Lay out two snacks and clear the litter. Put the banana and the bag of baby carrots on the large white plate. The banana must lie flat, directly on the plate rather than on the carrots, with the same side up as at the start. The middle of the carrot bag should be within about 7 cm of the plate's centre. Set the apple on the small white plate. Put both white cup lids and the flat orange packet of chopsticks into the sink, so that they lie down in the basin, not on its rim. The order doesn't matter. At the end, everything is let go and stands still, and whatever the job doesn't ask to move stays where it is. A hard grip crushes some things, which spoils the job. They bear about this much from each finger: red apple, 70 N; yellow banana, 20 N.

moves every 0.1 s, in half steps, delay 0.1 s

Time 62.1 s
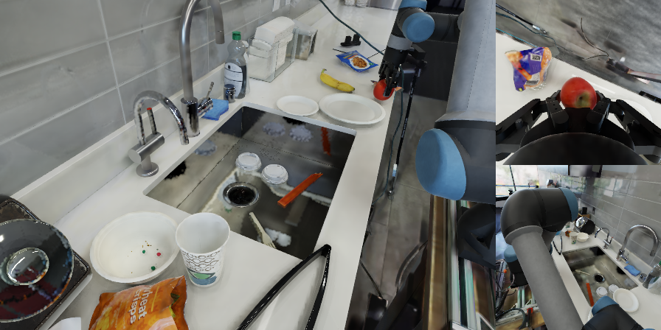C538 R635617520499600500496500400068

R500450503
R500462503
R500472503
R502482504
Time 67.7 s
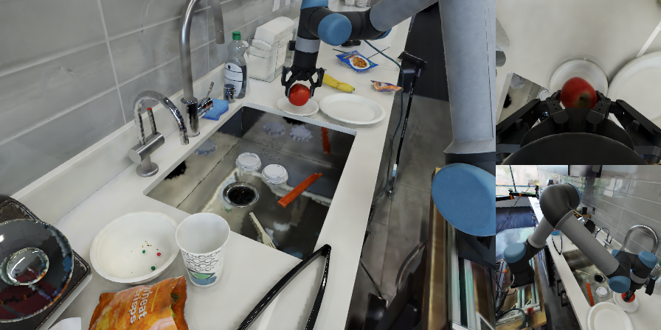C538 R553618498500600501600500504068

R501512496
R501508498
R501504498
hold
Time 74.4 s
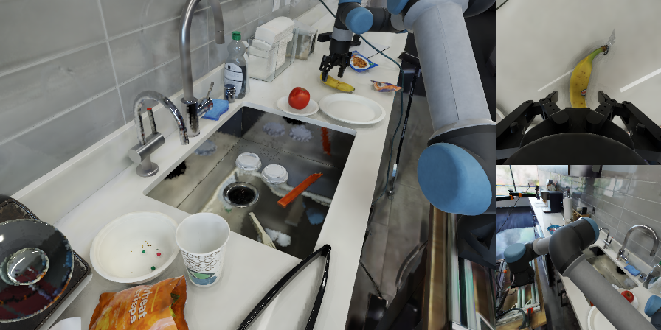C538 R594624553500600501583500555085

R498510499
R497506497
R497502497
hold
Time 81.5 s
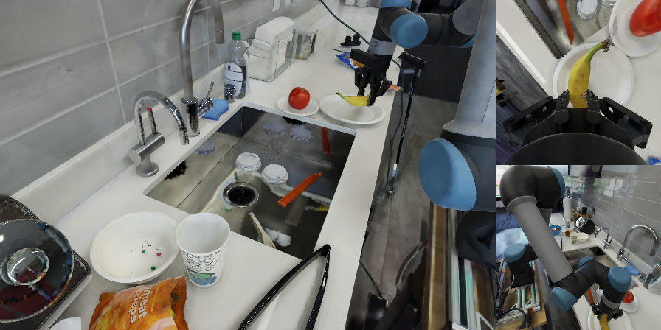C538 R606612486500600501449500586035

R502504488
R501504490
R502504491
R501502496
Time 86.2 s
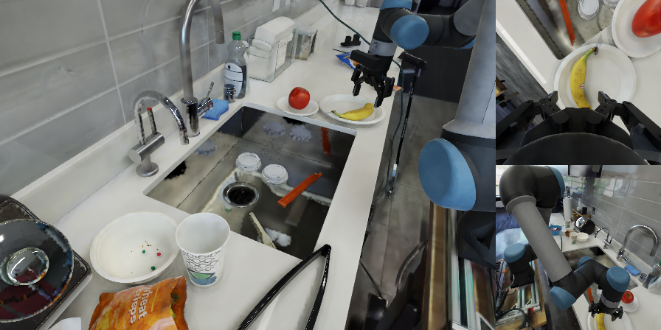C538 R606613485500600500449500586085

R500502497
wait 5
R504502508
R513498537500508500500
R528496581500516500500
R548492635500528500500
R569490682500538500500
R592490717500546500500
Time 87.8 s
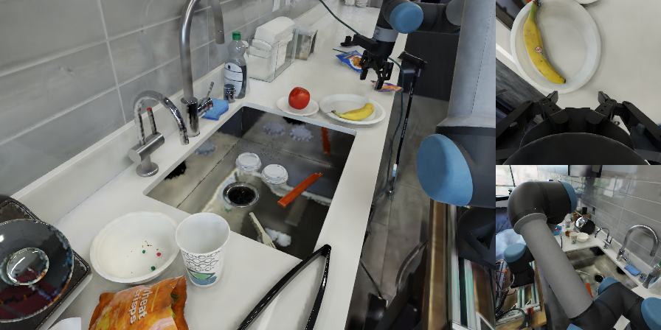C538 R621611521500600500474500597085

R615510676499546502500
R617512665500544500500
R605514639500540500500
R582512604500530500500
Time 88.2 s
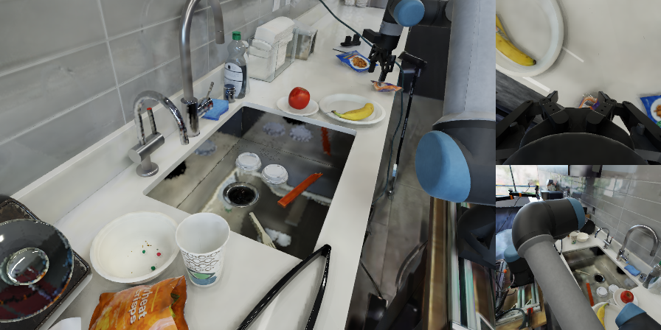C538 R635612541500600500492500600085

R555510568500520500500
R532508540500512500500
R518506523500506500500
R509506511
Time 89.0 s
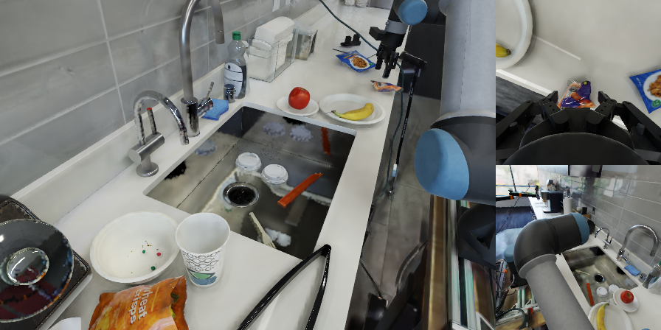C538 R641613550500600500501500600085

hold
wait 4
R499528502
R497580500
R497606500500498500500
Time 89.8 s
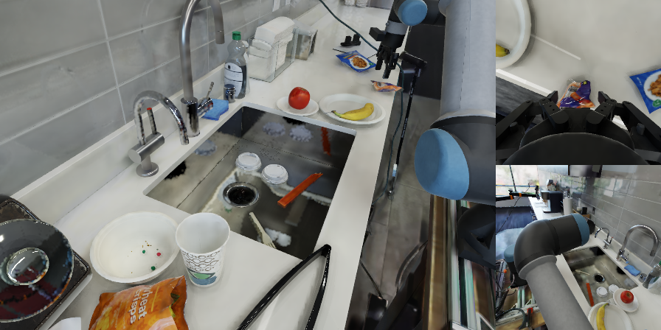C538 R642615550500600500501500600085

R497596497
R497572495
R495546493
R496528492
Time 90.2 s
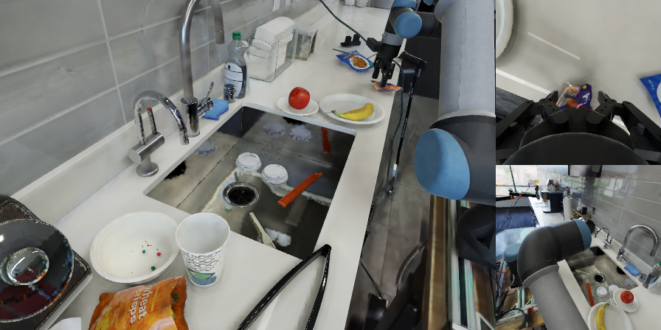C538 R642625551500600501500499600085

R496516492
R497508495
R498500496
R498496499
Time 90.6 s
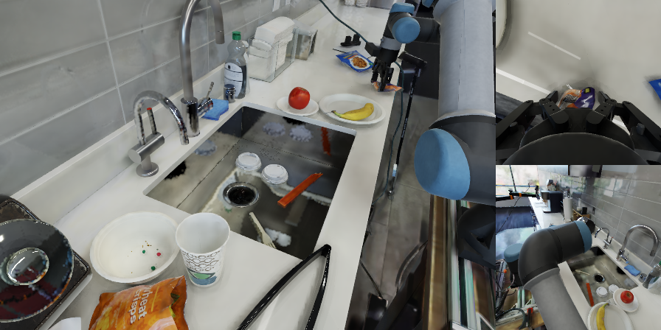C538 R641627550500600500500500600085

R500494500
R500492500
R500492500
R500492503
R500492503
R500492503
R500492503
R502494504
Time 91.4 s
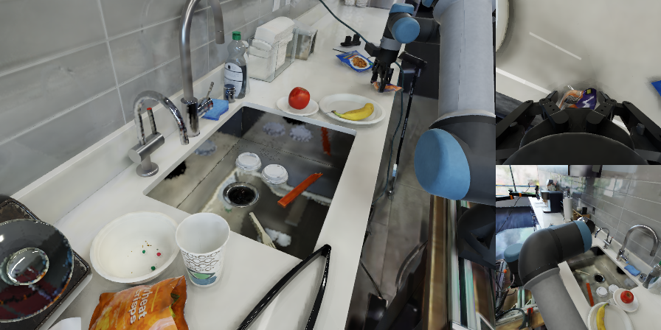C538 R641627549500600500500500600085

R500496503
R500498503
hold
hold
R500498503500500500470
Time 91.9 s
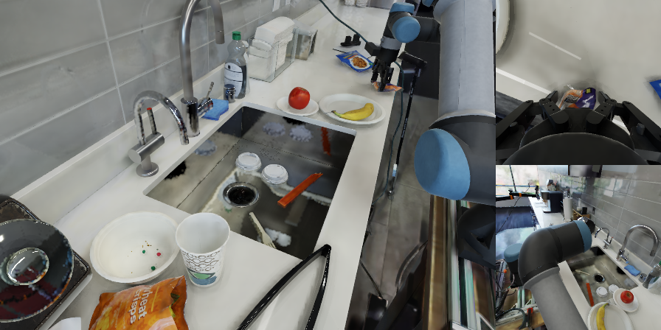C538 R641627549500600500500500600085

R500498503500500500470
R500498503500500500470
hold
R500502500500500500481
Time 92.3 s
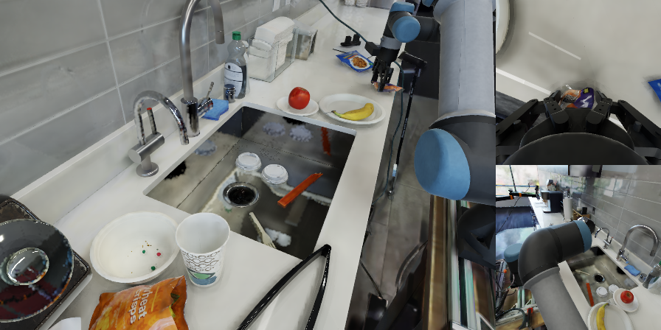C538 R641626550500600500500500600065

R500504497500500500490
R500492497500500500490
R500480497500500500490
R500468497
R500458497
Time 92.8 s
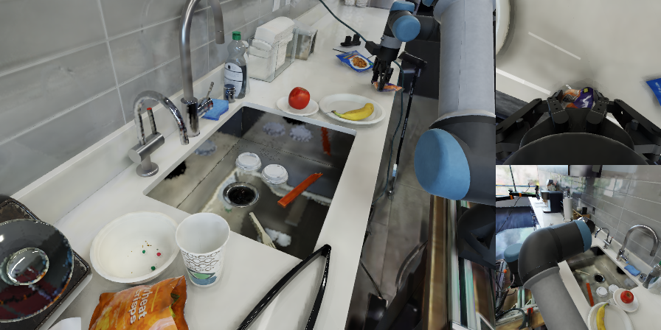C538 R641625550500600500500500600065

R500452500
R500448500
R502450501
R502460501
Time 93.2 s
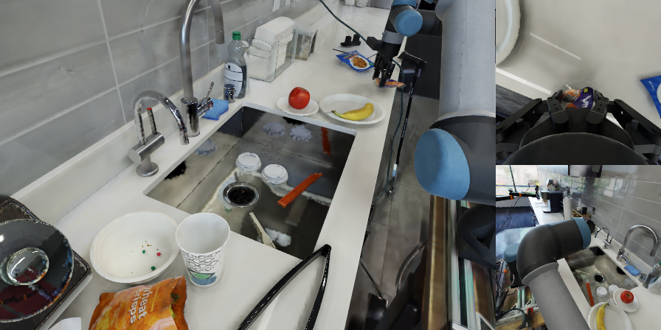C538 R641620550500600500500500600065

R502472501
R502480501
R502486501
R500490503
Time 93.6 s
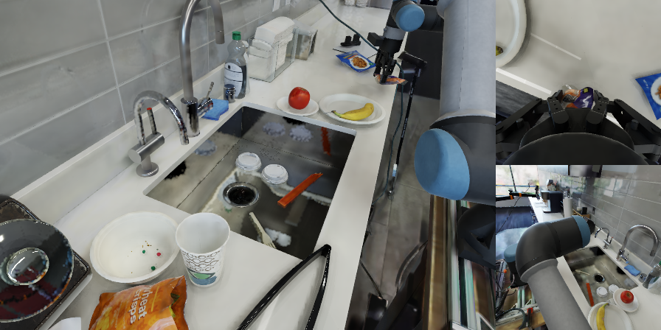C538 R641618549500600500500500600065

R500492503
R500492503
R502494501
hold
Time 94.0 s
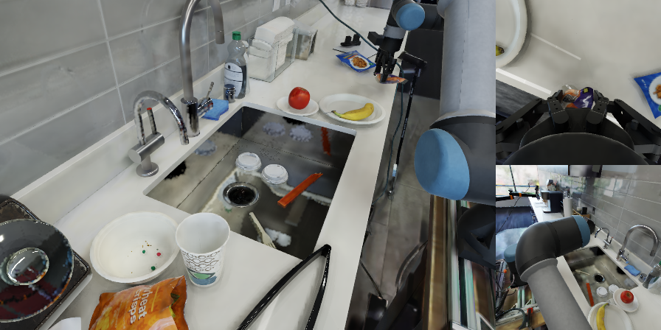C538 R641617550500600500500500600065

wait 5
R497502497
R485500493499506502490
R469498484499514502490
R449496473499524502490
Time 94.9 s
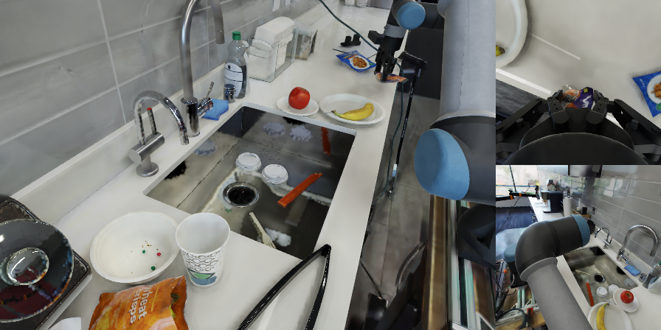C538 R641616550500600501501499600065

R428494458497534500490
R410494445498544499490
R394492434498552499490
R383492422500560500490
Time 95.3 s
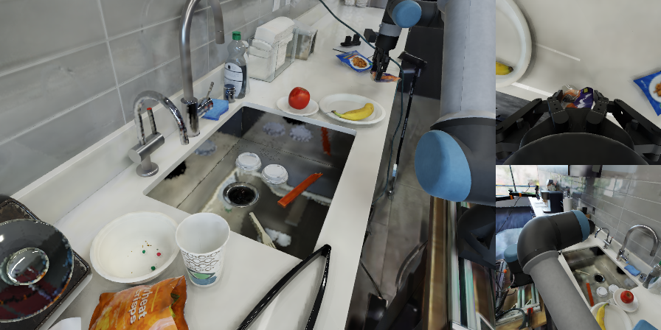C538 R632614545500600500516500599065

R375492410499564502490
R371492401499568502490
R370492393499570502490
R373494387497572500490
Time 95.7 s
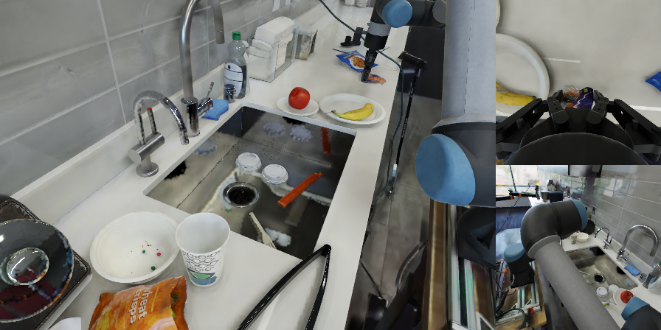C538 R618612536500600501542499591065

R377494385497570500490
R387496386497568500490
R397498389497562500490
R410500395498556499490
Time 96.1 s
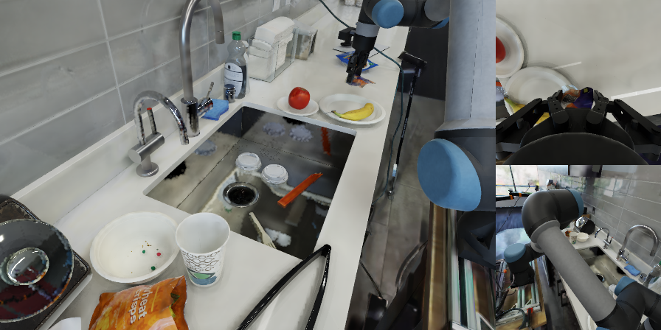C538 R603610523500600500567500575064

R424502407500550500490
R439504420500540500490
R455506438500530500490
R471506457497518500490
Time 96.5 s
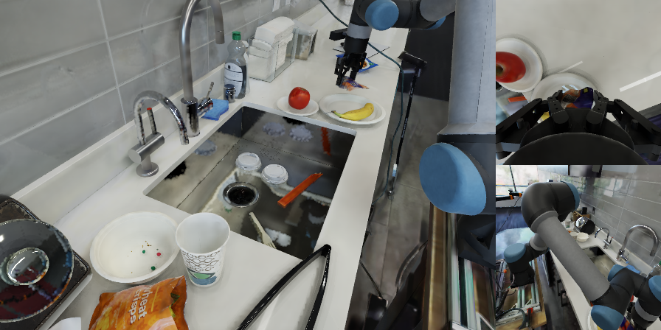C538 R595610513500600501580499560065

R482508472497510500490
R490508481
R496510486
R498510487
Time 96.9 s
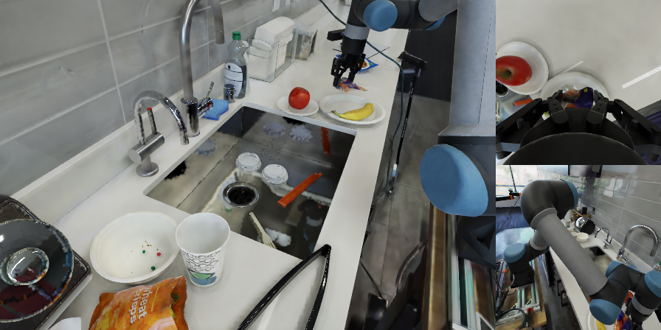C538 R593609511500600501582500557065

R498510487
R498508490
R498506493
R498504496
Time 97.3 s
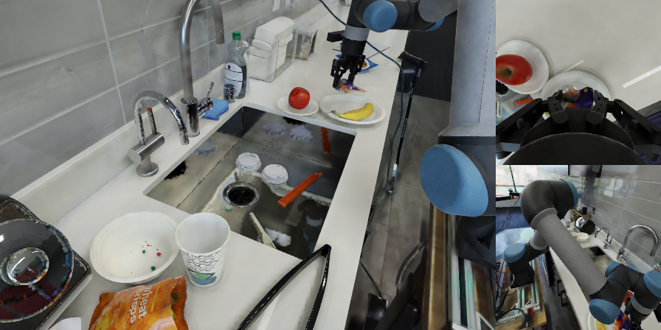C538 R593610510500600500583500556064

hold
hold
hold
hold
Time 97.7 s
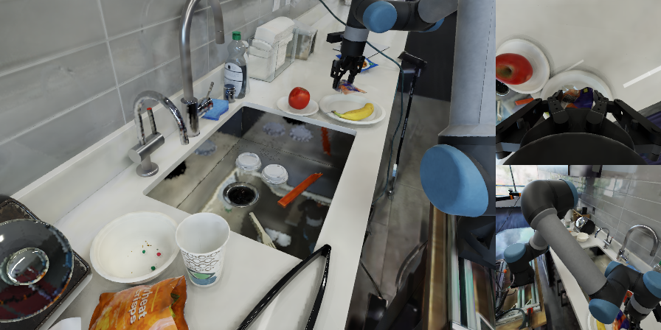C538 R592611510500600500583500556064

hold
R500526503
R500580503
R502606501
R502598501
R501572498
R501544498
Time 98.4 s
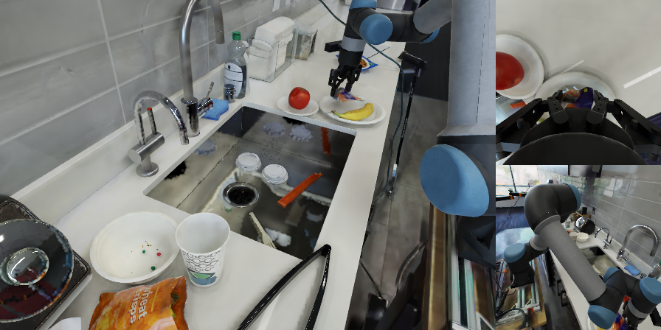C538 R592621510500600500583500556064

R501526498
R501516498
R501512498
R501508498
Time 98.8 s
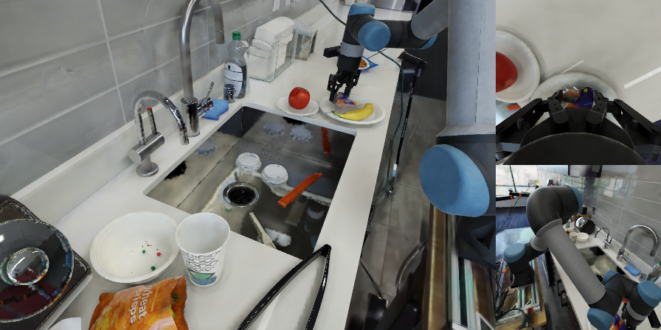C538 R592623510500600500583500556064

R501504498
hold
hold
hold
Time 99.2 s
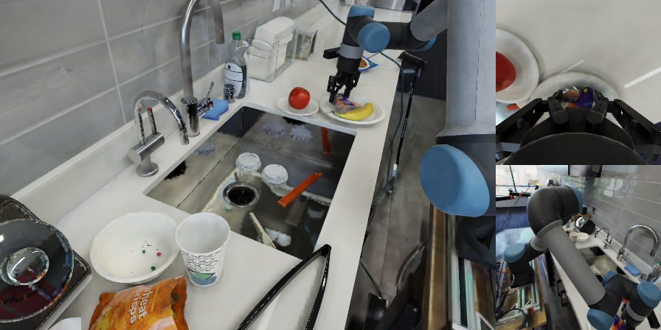C538 R592624510500600500582500557064

R500498500500500500521
R500498500500500500521
R500498500500500500521
R500498500500500500521
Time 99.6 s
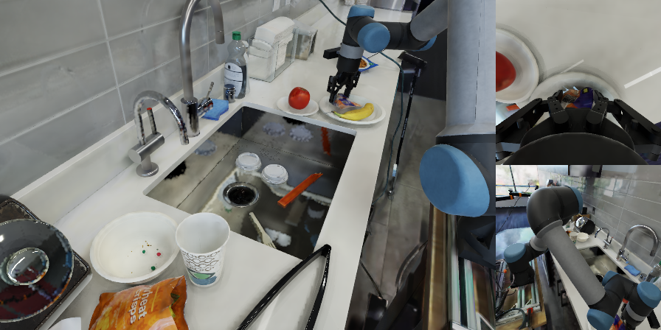C538 R592624510500600500582500557069

R500500500500500500516
hold
hold
R500478503
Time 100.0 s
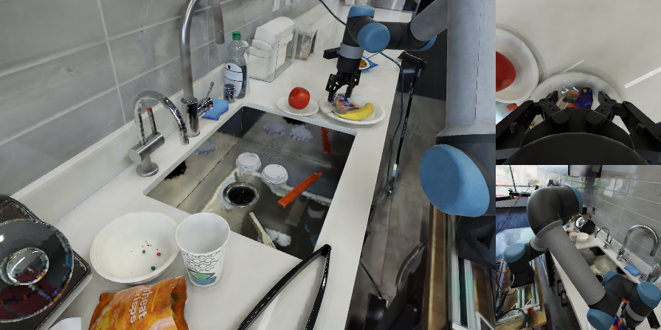C538 R592624510500600499582500557085

R501426508
R499358510
R499294510
R500262506
R499284502
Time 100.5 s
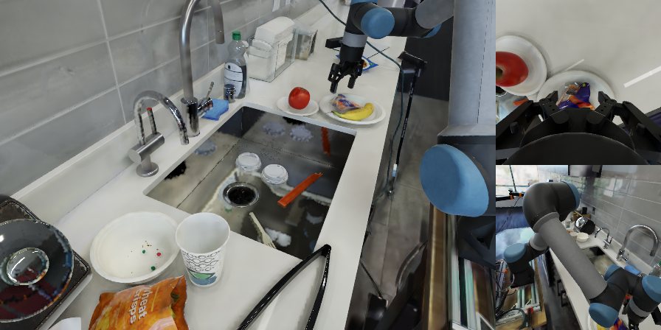C538 R592608510500600498582501557085

R500338500
R500394503
R499438504
R499462507
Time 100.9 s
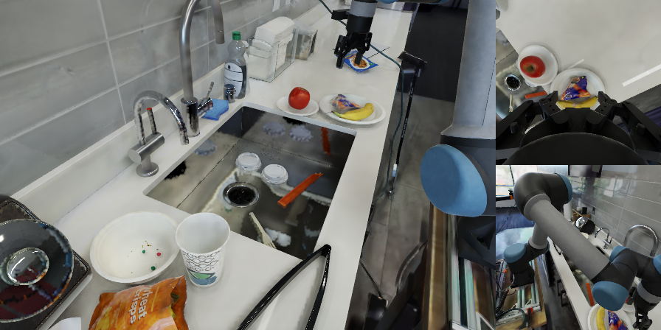C538 R593591509500600498582501557085

R499476507
R499482510
R499486507
R499490507
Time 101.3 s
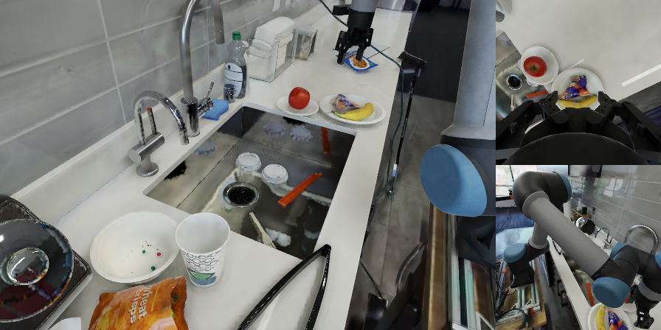C538 R592589509500600499582501557085

R499494504
hold
hold
hold
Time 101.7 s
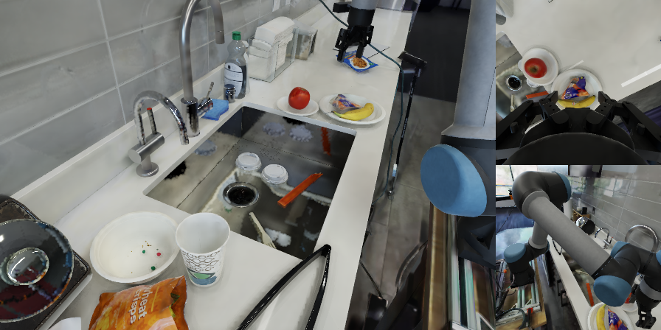C538 R592588510500600500582500557085

R500504497
R500504497
R500504497
R500504497
